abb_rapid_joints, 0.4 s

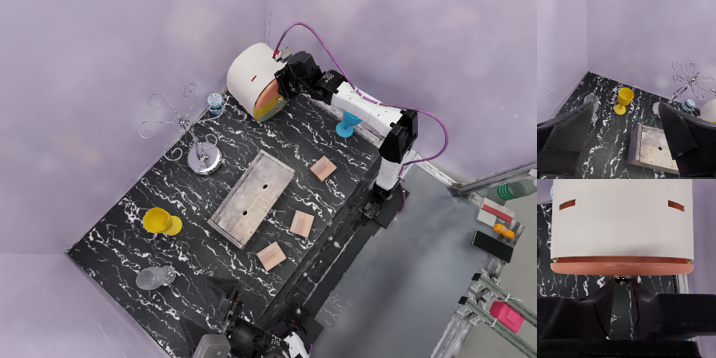R joints -2 109 102 -33 5 5, 521 -335 219, 76 -13 -64, -16 -99 1, 22. L joints -13 51 84 -32 -26 -14, 265 311 479, 98 22 2, 21 -94 26, 91. Camera 207 161 1056, 16 -23 -96, -79 -62 1
T_ROB_R: MoveAbsJ [-2.0,108.9,101.6,-32.5,5.2,5.0], vmax, fine, tool0;
T_ROB_R: g_MoveTo 21.9;
T_ROB_L: MoveAbsJ [-12.9,50.9,83.7,-31.5,-25.9,-14.4], vmax, fine, tool0;
T_ROB_L: g_MoveTo 91.0;

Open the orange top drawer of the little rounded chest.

T_ROB_R: MoveAbsJ [-1.9,106.9,98.9,-32.1,5.3,5.3], vmax, fine, tool0;
T_ROB_R: g_MoveTo 0.0;
